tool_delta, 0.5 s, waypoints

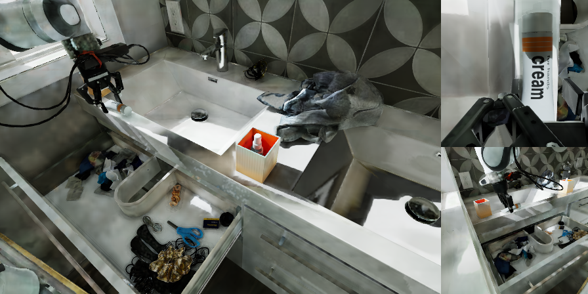R -379 432 642, 16 97 -17, -58 -4 -81, 49. Camera 444, -4 71 71, 100 5 0

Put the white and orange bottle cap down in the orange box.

R482497494504514502499
